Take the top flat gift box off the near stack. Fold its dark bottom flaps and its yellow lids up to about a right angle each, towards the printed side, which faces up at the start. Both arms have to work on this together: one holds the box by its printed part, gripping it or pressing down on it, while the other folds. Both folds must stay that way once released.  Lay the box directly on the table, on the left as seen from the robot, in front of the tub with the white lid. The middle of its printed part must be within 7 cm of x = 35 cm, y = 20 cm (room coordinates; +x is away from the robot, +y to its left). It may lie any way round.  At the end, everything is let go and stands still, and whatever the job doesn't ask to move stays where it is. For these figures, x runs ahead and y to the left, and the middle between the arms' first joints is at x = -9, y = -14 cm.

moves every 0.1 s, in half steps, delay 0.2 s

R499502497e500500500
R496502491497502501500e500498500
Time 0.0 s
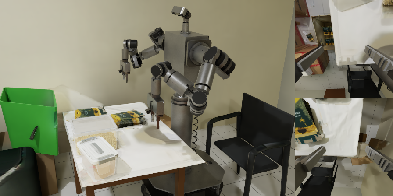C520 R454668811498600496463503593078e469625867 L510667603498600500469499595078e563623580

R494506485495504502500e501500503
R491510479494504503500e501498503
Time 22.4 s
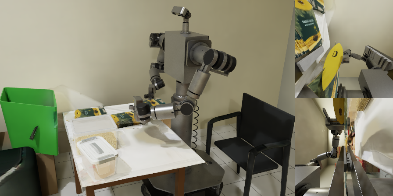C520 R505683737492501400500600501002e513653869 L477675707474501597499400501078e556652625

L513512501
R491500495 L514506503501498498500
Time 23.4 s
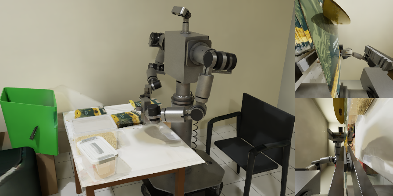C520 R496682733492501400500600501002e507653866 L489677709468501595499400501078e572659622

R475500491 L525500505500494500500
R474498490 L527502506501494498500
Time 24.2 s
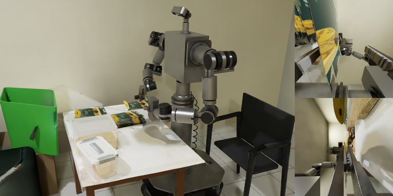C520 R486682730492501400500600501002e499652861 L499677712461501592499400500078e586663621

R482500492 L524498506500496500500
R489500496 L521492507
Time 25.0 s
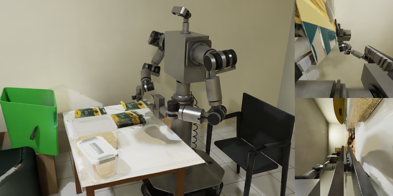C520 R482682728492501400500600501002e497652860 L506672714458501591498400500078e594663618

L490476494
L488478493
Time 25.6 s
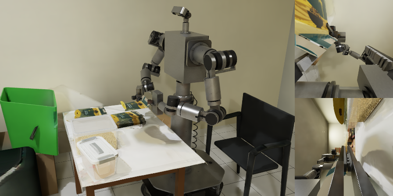C520 R482682728492501400500600501002e497652859 L502665712458501591498400500078e589661615

L502494492e498494483
L516494488
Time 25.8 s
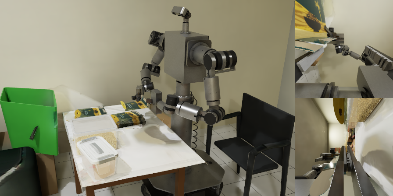C520 R482682728492501400500600501002e497652859 L500664712458501591499400500078e588661613

L511500492
R500494500 L506492490
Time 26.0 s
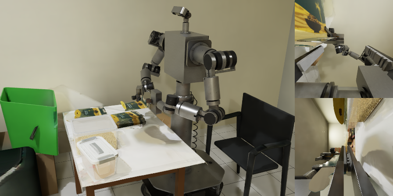C520 R482682728492501400500600501002e497652859 L501663710458501591499400500078e588660612

R500486500 L507486483
R500484500 L507486479
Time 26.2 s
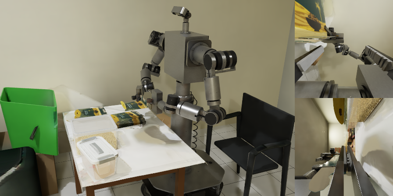C520 R482682728492501400500600501002e497652860 L502663710458501591499400500078e589660610

R500486500 L508486477
R500486500 L507486479
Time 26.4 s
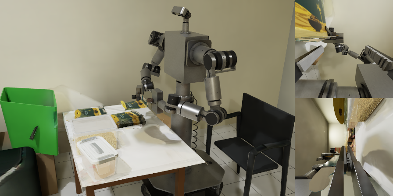C520 R482680728492501400500600501002e497652860 L503661707458501591499400500078e590659608

R499486502 L508486482
R500486500 L508486482
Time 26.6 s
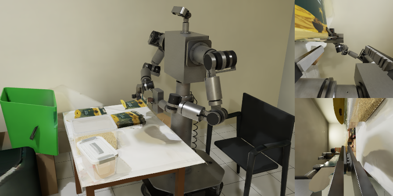C520 R482679728492501400500600501002e497652861 L503660705458501591499400500078e591658606

R500486500 L507486479
R500494500 L504492489e500488479
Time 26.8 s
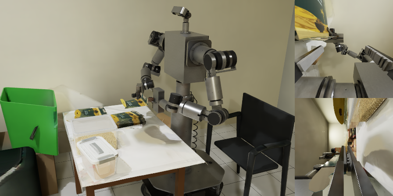C520 R482677728492501400500600501002e497652861 L504658703458501591499400500078e592657604

Le496492486
hold
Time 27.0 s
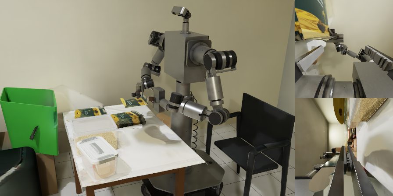C520 R482676728492501400500600501002e498651862 L505657702458500591499400500078e592656603

hold
hold
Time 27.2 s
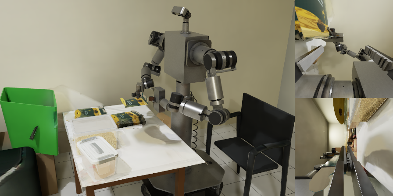C520 R482676728492501400500600501002e498651862 L505657701458500591499400500078e592656602

L495506497498500499500e497498498
L483526493494500499500e488502505
L468548487490502501500e478506515
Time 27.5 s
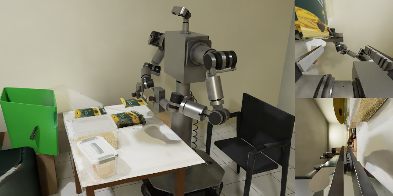C520 R482676728492501400500600501002e498651862 L505657701458501591499400500078e591656602

L455560482488504500500e466508524
L448560478492504498500e458508529
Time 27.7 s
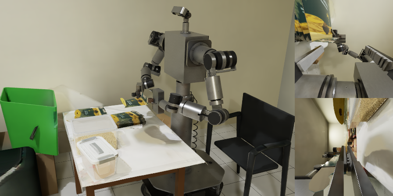C520 R482676728492501400500600501002e498651862 L502663700459505591499400505078e589656603

L449552476496504500500e455506532
L453540478501506498500e453504535
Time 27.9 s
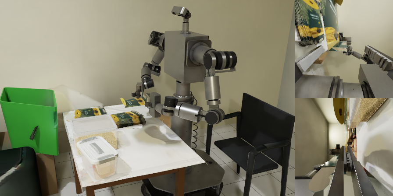C520 R482676728492501400500600501002e498651862 L495672696460509591499400509078e584657607

L459526484505506498500e450502536
L466510490509506500500e456498533
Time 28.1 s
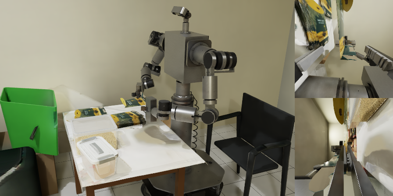C520 R482676728492501400500600501002e498651862 L490676694463509592498400509078e579657611

L475498495512506500500e461498529
L485496498512504500500e472496521
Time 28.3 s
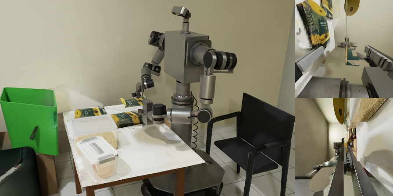C520 R482676728492501400500600501002e498651862 L487678693464507593499400507078e575657613

L493496501507502499500e484498512
L496496503e495500504
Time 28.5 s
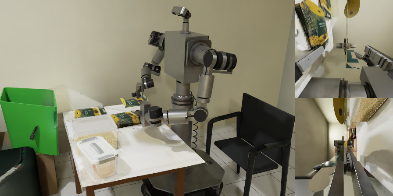C520 R482676728492501400500600501002e498651862 L485677693466502594498400502078e571657616

hold
hold
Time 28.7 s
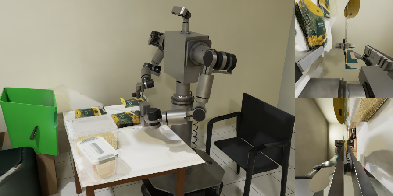C520 R482676728492501400500600501002e498651862 L485677693466502594498400501078e571657617

hold
hold
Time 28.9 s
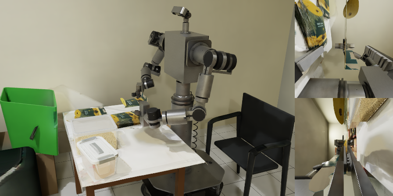C520 R482676728492501400500600501002e498651862 L485677693466502594498400501078e571657617

L493496508502500501478
L488494518500500500478
L492496514500500500494
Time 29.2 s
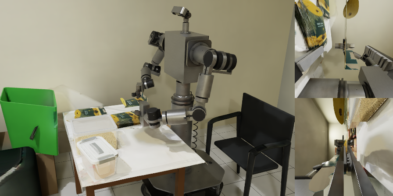C520 R482676728492501400500600501002e498651862 L484676694466501594499400501062e570657617

L494498515500500500479
L493500521500500500479
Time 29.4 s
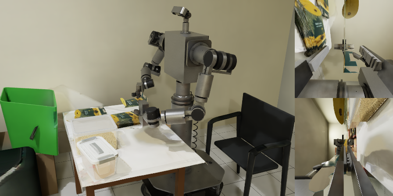C520 R482676728492501400500600501002e498651862 L483676695466501594498400500057e569657618

L495500513500500500494
L495500513500500500478
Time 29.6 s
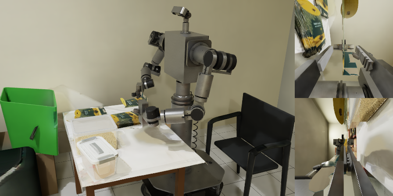C520 R482676728492501400500600501002e498651862 L482675697466501594498400500038e568657619

L493502517500500500478
L494500515500500500494
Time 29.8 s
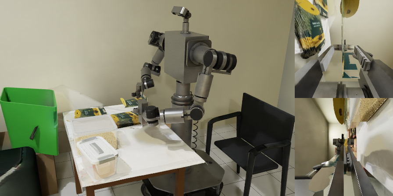C520 R482676728492501400500600501002e498651862 L482675699466501594498400500023e568657620

L498500508499500502482
L499500502500500500482
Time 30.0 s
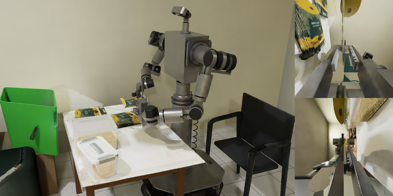C520 R482676728492500400500600500002e498651862 L481676700466501594499400500010e567657621

hold
hold
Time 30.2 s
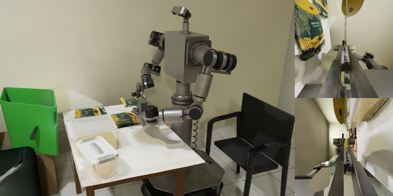C520 R482676728492500400500600500002e498651862 L481676701466501594499400501001e567657621

hold
R500500500500500500524
R500500500500500500524
R500498500500500500508
